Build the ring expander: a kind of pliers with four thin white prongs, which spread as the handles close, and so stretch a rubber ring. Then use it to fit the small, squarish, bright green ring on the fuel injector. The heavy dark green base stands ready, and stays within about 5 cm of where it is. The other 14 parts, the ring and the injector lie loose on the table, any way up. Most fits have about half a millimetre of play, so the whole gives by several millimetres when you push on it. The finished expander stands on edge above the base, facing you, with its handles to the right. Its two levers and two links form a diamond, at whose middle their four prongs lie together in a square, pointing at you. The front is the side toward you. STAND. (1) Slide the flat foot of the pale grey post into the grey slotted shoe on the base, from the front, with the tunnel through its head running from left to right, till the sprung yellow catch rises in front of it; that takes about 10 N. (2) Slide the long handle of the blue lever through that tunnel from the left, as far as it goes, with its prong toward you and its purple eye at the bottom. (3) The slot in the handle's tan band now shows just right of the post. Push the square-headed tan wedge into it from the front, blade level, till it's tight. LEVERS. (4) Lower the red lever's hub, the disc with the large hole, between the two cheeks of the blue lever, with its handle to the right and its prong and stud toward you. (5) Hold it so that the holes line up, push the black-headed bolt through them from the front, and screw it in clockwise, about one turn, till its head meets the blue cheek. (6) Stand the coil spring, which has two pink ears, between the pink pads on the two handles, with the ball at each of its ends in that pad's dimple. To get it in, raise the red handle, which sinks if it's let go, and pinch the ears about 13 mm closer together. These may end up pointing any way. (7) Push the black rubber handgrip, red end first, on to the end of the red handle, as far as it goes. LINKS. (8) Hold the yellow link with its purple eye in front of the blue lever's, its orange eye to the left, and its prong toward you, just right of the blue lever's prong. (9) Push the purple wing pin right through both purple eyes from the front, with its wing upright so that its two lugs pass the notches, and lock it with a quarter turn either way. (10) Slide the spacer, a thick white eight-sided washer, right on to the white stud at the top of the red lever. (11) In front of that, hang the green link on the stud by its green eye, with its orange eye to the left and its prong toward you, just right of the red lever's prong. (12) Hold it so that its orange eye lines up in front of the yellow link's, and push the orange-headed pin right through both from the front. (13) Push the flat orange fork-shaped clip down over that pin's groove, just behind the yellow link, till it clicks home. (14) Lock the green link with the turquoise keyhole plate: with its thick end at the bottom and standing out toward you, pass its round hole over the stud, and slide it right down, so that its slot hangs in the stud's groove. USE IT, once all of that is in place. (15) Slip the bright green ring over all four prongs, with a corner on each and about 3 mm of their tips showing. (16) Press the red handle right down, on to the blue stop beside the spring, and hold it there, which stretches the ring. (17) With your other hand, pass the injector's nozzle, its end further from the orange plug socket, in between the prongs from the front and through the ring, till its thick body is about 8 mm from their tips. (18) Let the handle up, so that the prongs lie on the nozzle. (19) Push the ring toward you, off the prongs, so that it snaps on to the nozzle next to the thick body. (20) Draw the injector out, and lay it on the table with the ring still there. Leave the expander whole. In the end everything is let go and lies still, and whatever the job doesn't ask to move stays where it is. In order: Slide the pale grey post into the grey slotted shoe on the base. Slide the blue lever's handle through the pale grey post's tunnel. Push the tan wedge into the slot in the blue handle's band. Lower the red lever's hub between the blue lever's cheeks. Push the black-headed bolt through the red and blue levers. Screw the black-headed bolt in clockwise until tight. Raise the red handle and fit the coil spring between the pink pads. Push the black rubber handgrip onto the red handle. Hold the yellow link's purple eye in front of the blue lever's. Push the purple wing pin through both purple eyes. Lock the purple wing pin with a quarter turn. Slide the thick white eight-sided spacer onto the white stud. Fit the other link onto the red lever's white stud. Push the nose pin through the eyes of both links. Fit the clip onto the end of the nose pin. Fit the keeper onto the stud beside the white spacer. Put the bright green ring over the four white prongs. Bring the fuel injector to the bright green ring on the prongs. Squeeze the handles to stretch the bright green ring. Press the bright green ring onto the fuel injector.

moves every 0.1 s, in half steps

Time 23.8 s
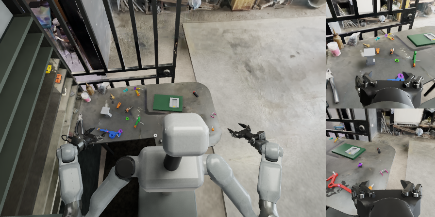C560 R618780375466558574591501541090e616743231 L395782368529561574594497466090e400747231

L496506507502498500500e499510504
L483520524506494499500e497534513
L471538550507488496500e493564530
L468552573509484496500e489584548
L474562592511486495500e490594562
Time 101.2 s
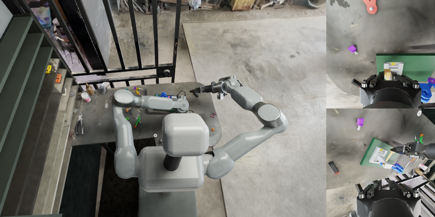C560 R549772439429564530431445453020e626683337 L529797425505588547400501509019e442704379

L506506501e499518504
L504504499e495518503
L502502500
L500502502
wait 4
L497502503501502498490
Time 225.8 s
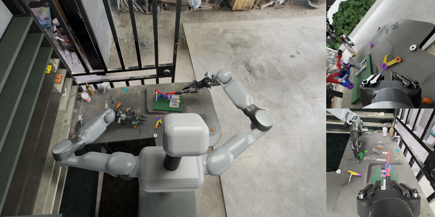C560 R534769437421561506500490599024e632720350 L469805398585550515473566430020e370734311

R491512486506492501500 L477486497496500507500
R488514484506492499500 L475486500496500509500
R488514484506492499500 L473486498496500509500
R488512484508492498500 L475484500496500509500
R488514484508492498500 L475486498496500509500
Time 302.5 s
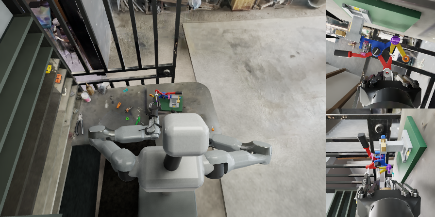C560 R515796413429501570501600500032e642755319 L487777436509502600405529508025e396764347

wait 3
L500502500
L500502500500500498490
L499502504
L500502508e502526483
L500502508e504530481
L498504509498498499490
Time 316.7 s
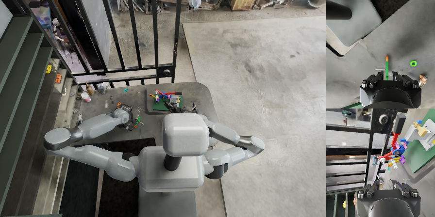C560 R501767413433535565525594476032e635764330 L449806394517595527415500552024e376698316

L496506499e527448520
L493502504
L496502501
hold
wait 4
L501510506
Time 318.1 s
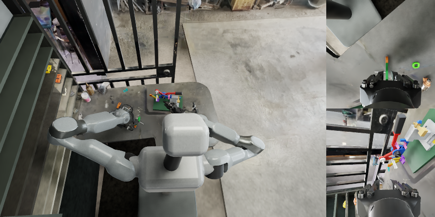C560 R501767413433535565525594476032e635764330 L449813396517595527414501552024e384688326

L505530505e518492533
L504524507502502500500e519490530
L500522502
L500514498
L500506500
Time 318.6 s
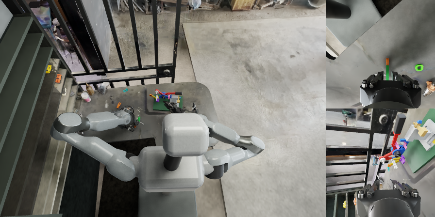C560 R501767413433535565525594476032e635764330 L450817397518595527415501552024e386687331

L500500502500500502476
L500500502500500502476
L502500500500500500487
L501500498500500500494
L501500498500500500494
L502500500500500500494
L502470500
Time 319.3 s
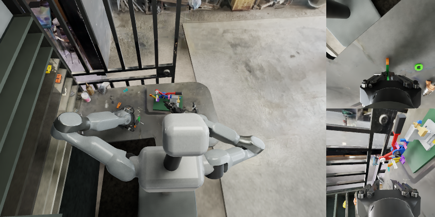C560 R501767413433535565525594476032e635764330 L450817397517595527415501552007e387686330

L500440500
L501414504
L500406502e522434446
L503420503e534430459
L497440503
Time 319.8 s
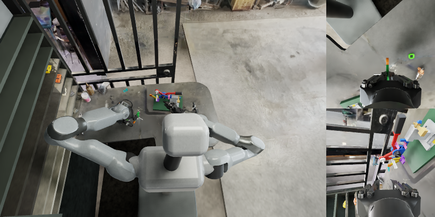C560 R501767413433535565525594476032e635764330 L450797397518595527415501552007e390675320

L496472499
L498490500e513482495
Le513486501
hold
hold
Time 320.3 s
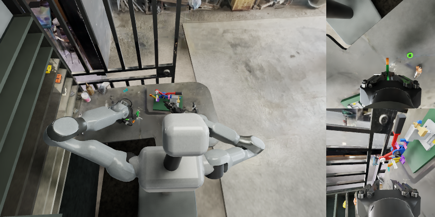C560 R501767413433535565525594476032e635764330 L450795397517595527415501552007e392672318

hold
L505496505500504498494e500500502
L515492521501512496494e503502512
L527484543504520493494e505504523
L533480552504526493494e510506533
L535478551503532493494e509508537
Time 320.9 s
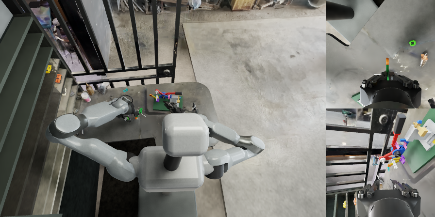C560 R501767413433535565525594476032e635764330 L457792404527593524425505567007e393673322

L531480546501532494494e509510539
L521484538499528496494e511510537
L513488528498524499494e509508529
L507492519498514499494e505506519
L503496512e502502510
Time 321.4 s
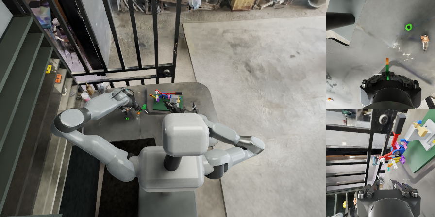C560 R501767413433535565525594476032e635764330 L462789410534593516441508580007e394675329

L499500504
hold
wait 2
L505500511502502500494e504500507
L518494535506508492494e509504522
L535486562509516486494e517508539
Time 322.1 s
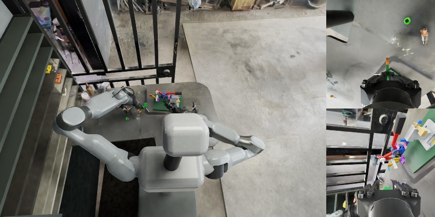C560 R501767413433535565525594476032e635764330 L465788415539590517445508583007e396676333

L542484583512524483494e526516558
L552482591516534482494e533524570
L555486584514540482494e537532578
L554494572512546483494e539540579
L544504555513548485494e539546577
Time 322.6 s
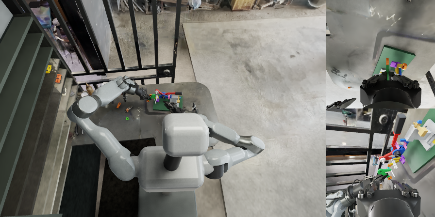C560 R501767413433535565525594476032e635764330 L480784432559580508482504598007e404683350

L531514538510546489494e536548567
L522518524507540494494e532546556
L514518515505530497494e526538541
L504512509504518499494e516522523
L499504506502506500494e506510509
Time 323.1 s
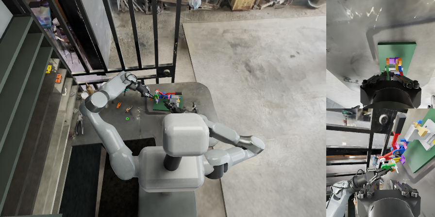C560 R501767413433535565525594476032e635764330 L484788435563578494510500599007e411692362

L501498504
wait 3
L500500502
L501502504
L501502506498500500494
L502500508
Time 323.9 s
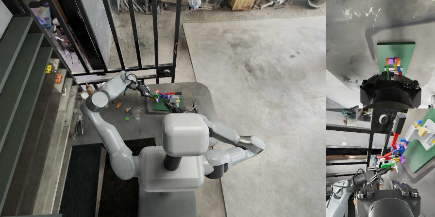C560 R501767413433535565525594476032e635764330 L484788436563577494510500599007e411692362

L503500512
L500500510
L500500508498500500494
L500500510
L501500512
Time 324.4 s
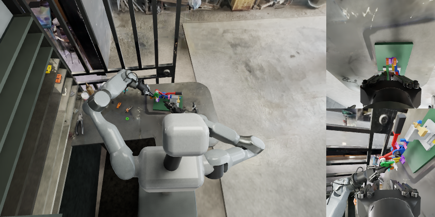C560 R501767413433535565525594476032e635764330 L485788439563578493510501599007e413694364

L500500510498498500494
L500500510
L500500510
L500500510
L498500511
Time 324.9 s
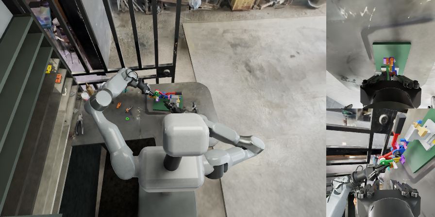C560 R501767413433535565525594476032e635764330 L485788441563578492510502600007e415694366

L498500511498500500494
L496498511500500508494
L494498512502498516494
L494496508502500518494
L495496505503500512494
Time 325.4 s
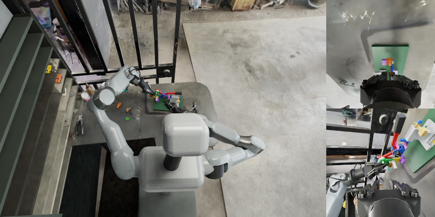C560 R501767413433535565525594476032e635764330 L485788443556583492510503599007e419692367

L497498503501500506494
L497498503
L497498503
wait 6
L498500500500502498494
L500500498497504497494
L499500502
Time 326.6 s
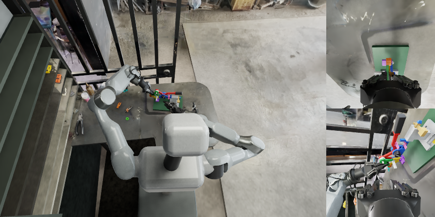C560 R501767413433535565525594476032e635764330 L484788443555583491511503599007e420692367

L499500506
L499498506502500500494
L497498505502498501494
L497498505
L499500504
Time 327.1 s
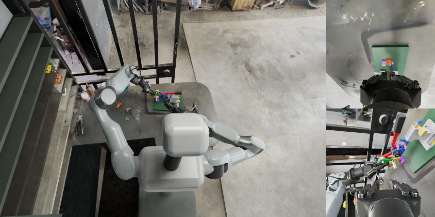C560 R501767413433535565525594476032e635764330 L484788443554583491511504599007e420693368

L499500504
L499500504
L499500504
L499500504
L499498504
L499500504
R504502501503498497500e505494497 L499500504
R518508506510498489500e514478491 L499500504
R541520517518500479500e528454481 L499500504
R562528520526500469500e540432468 L499500504
R585538521530498460500e548412452 L499500504
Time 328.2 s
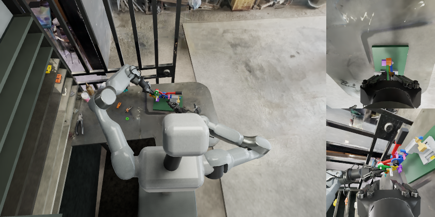C560 R509770415437534569540591492032e640754325 L484788443554583491511504599007e420692368

R606544516530496452500e550398433 L499500504
R630552511528496446500e545388413 L499500504
R649558498526494443500e538384392 L499500504
R669566483519496442500e526386375 L499500504
R683568467512498444500e510394360 L499500504
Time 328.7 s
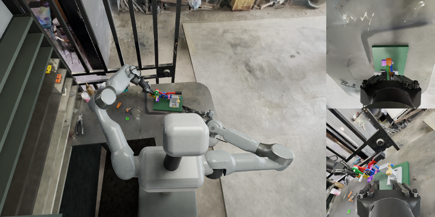C560 R541785414449545574578561516032e649729302 L484788443554583491511504599007e420692368

R687570448504500446500e494406351 L499500504
R687570432497502451500e477420347 L499500504
R677570413490504459500e463436349 L499500504
R664564404488508466500e452454355 L499500504
R641558399485510473500e447468369 L499500504
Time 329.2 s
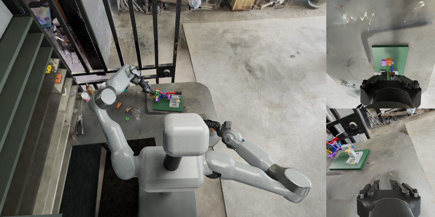C560 R582803393469565570595528515032e642712268 L484788443554583491511504599007e420692368

R611550404485510481500e445482388 L499500504
R581540415487510487500e449492407 L499500504
R556530433490510492500e459496431 L499500504
R530516460495506497500e474498459 L499500504
R512506483e487500480 L499500504
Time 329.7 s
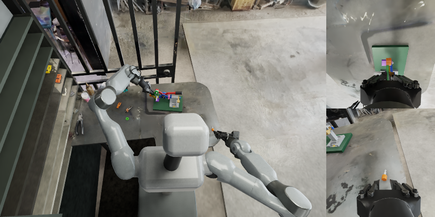C560 R597811377480573565598520508032e633710250 L484788443554583491511504599007e420692368

R503500495 L499500504
L499500504
L499500504
L499500504
L499498504
L499500504
L499500504
L499500504
R495516514500512500500 L499500504
R489532525500524500500 L499500504
R472536529501520504500 L499500504
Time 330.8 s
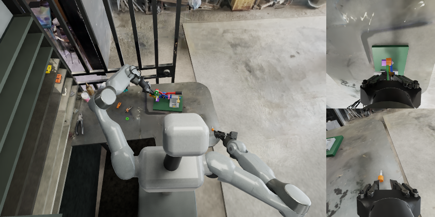C560 R599814379488574567598519497032e636713253 L484788443554583491511504599007e420692368

R470534528501516504500 L499500504
R481526523500508502500 L499500504
R481518517 L499500504
R498510509 L499500504
R501504504 L499500504
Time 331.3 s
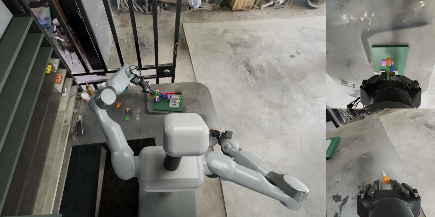C560 R595820384491573568597521491032e642718263 L484788443554583491511504599007e420692368

R503500503500500500468 L499500504
R503500503500500500468 L499500504
R503500503500500500479 L499500504
R502500501500500500483 L499500504
R502500501500500500483 L499500504
R500500500500500500483 L499500504
R500478508500492500490 L499500504
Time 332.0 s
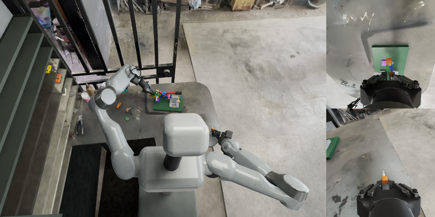C560 R594819384489573567597521492018e642718263 L484788443554583491511504599007e420692368

R499454515500482500490 L499500504
R509444522504484499490 L499500504
R513450522504486499490 L499500504
R509472512502492500490 L499500504
R510488508 L499500504
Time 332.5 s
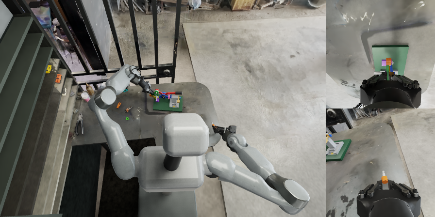C560 R594810388481573566598521505018e640717259 L484788443554583491511504599007e420692368

L499500504
L499500504
L499500504
L499500504
L499500504
L499500504
R499500502e503500503 L499500504
R492498516501500498490e511502520 L499500504
R481498533505496497490e521504544 L499500504
R460496550509492496490e530508567 L499500504
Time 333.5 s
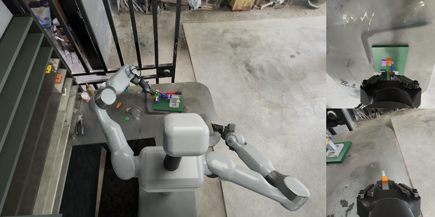C560 R593809392482571568598519505018e642718265 L484788443554583491511504599007e420692368

R447498562509492496490e536514590 L499500504
R424494571512492499490e536522611 L499500504
R405494576513492501490e532530628 L499500504
R386496574512490506490e525540640 L499500504
R366494570512490509490e512550649 L499500504
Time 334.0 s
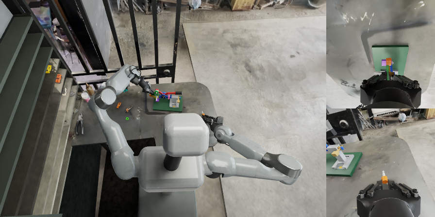C560 R575807411480563575598518511018e649725293 L484788443554583491511504599007e420692368

R354496561511494514490e499562654 L499500504
R336498545508496519490e484572658 L499500504
R328500530505498521490e466582654 L499500504
R325498514500498527490e449588643 L499500504
R325500498497500530490e436590630 L499500504
